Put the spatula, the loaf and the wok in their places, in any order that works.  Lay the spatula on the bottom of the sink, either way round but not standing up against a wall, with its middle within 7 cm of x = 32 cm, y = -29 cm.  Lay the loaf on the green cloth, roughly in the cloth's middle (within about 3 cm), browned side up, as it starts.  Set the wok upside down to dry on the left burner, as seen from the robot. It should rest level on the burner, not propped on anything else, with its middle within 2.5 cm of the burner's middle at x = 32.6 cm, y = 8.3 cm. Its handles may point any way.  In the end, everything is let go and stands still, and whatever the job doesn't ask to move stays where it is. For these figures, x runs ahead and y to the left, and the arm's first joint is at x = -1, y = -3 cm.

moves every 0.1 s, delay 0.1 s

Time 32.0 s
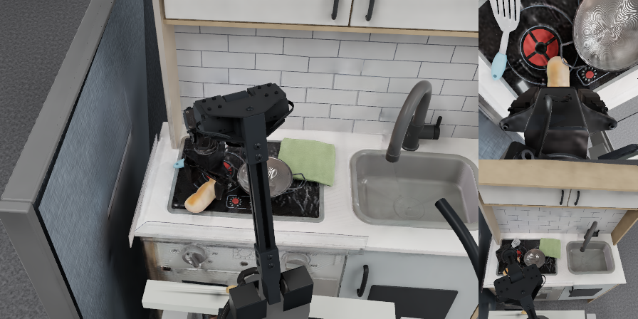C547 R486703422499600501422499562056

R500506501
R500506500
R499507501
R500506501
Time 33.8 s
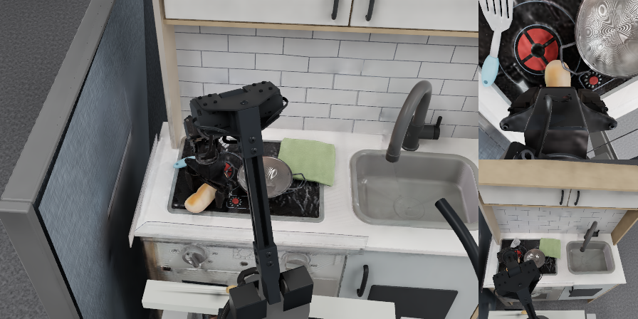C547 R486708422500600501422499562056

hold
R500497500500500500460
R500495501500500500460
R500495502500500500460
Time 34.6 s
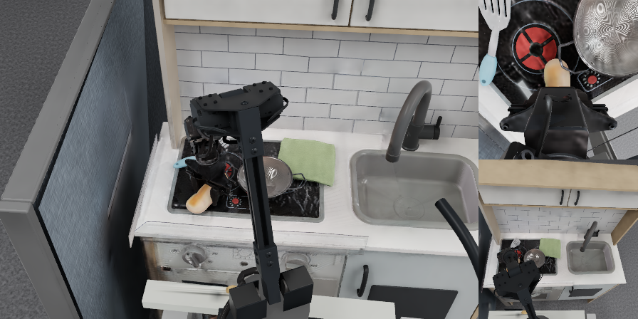C547 R487708421500600501422500562031

R494472502501503500490
R500466509503509501490
R509465517504515502490
R519471522504518502490
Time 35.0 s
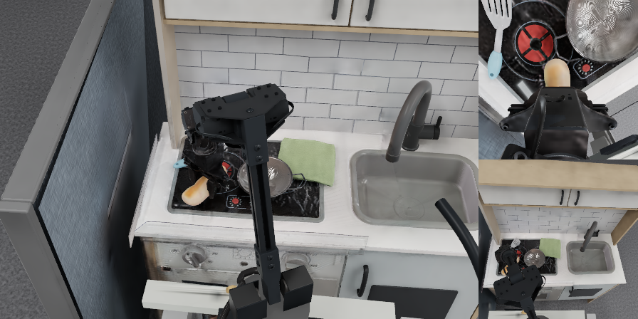C547 R486698421500600499428500569031

R525479522504518502490
R530487519503518501490
R531490518502517501490
R531492517501516501490
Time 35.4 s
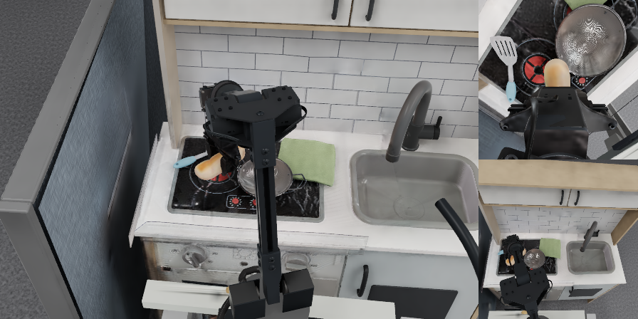C547 R495693428499600503445497583031

R532495516501516500490
R532497515501516500490
R532500514500515501490
R533502513500515501490
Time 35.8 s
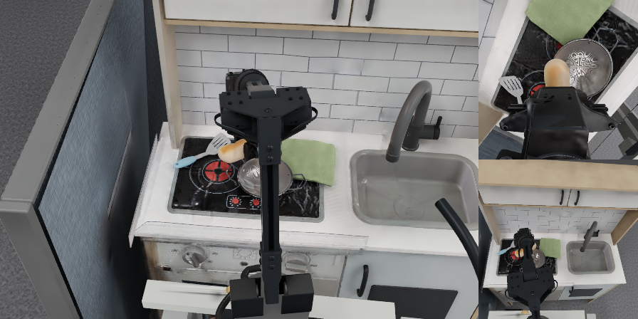C547 R508691435499600506465494593031

R533503513500516500490
R533504512499516501490
R533505512499515501490
R534507511499516500490
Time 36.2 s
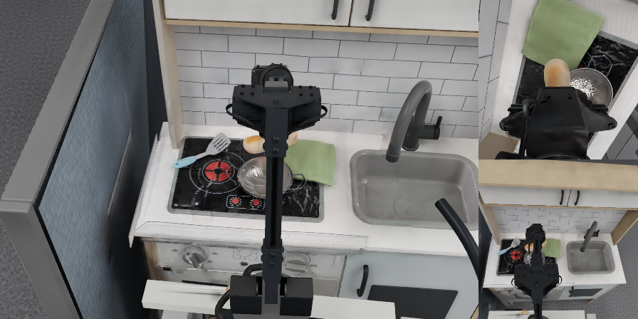C547 R519693439500600505481495598031

R533509510499516500490
R530512507498515500490
R526513505497514500490
R521512504497511500490
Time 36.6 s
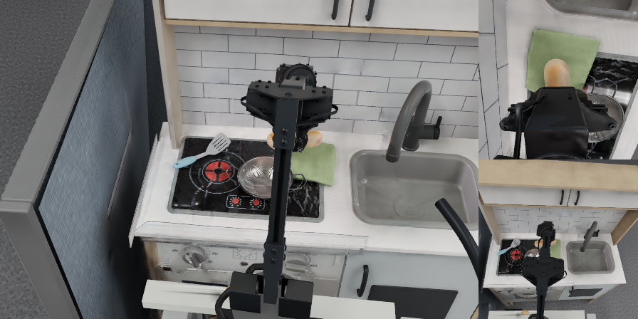C547 R529697442500600503502497600031

R514508503499507500490
R509508500499504500490
R507509501499503500490
R506509501499503500490
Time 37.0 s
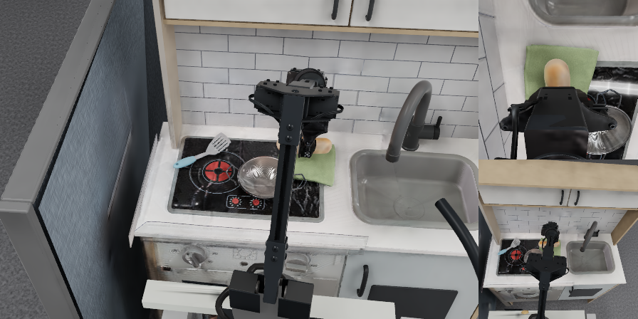C547 R532701442499600500508500600031

R506507501500503500490
R506506501
R505506502501503499490
R505507501500503499490
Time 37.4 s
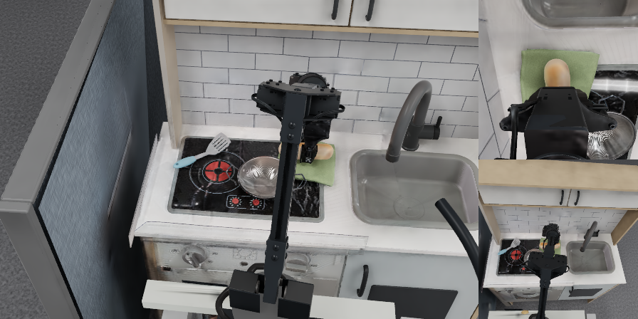C547 R533704442499600500511501599031

R505505501
R504503501
R504501501
R503499502
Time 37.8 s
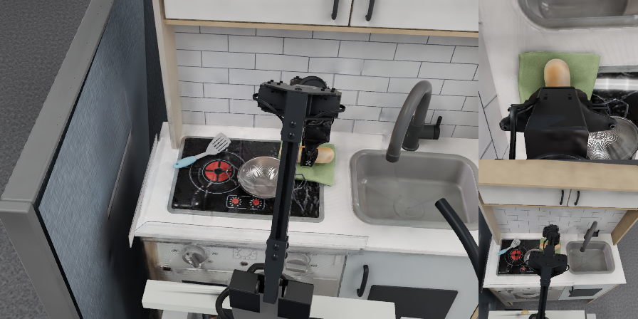C547 R533706442499600499512501599031

R503499502
R504499502
R503499501
hold
hold
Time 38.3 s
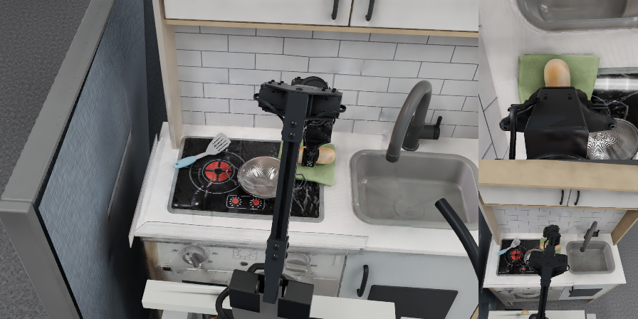C547 R534706442499600499512501599031

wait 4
R500500500500500500518
R500499501500500500518
R500499500500500500514
hold
